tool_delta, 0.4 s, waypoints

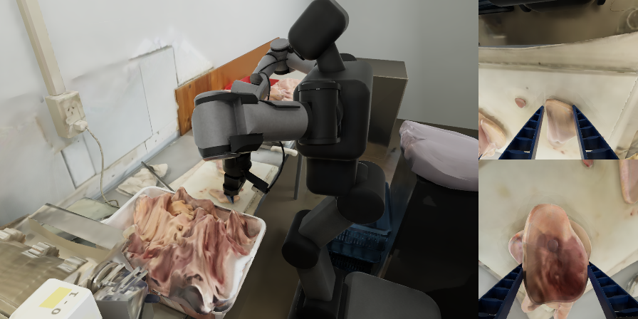R -22 621 1031, -19 97 -13, -81 -23 -53, 80. L -18 649 821, 0 97 24, -41 22 -89, 39. Camera 677, 0 52 86, 100 0 0

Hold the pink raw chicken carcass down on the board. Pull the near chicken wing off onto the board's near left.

R511523507499494525460 L499499500501500500525
